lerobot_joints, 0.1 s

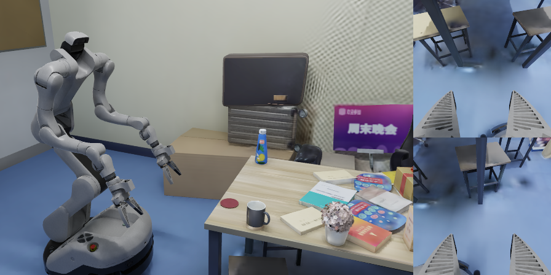R joints -67 -1 1 -102 -1 -55 0, 437 -249 -106, 50 -3 -87, -1 -100 2, 119. L joints 67 0 0 -103 0 54 1, 454 231 -94, 53 1 -85, 1 -100 -1, 119. Base. Camera 1319 -1648 930, -31 89 -34, 94 33 0
{"right_j1.pos": -67.3, "right_j2.pos": -0.6, "right_j3.pos": 1.1, "right_j4.pos": -102.0, "right_j5.pos": -0.6, "right_j6.pos": -54.9, "right_j7.pos": 0.2, "right_grip.pos": 100, "left_j1.pos": 66.7, "left_j2.pos": -0.2, "left_j3.pos": 0.1, "left_j4.pos": -102.6, "left_j5.pos": -0.2, "left_j6.pos": 54.0, "left_j7.pos": 0.9, "left_grip.pos": 99, "forward.pos": 0.0, "left.pos": 0.0, "turn_left.pos": 0.0}

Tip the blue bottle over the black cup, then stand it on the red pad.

{"right_j1.pos": -67.3, "right_j2.pos": -0.6, "right_j3.pos": 1.1, "right_j4.pos": -102.0, "right_j5.pos": -0.6, "right_j6.pos": -54.9, "right_j7.pos": 0.2, "right_grip.pos": 99, "left_j1.pos": 66.7, "left_j2.pos": -0.2, "left_j3.pos": 0.0, "left_j4.pos": -102.6, "left_j5.pos": -0.2, "left_j6.pos": 54.0, "left_j7.pos": 0.9, "left_grip.pos": 99, "forward.pos": 8.4, "left.pos": -5.7, "turn_left.pos": 0.0}
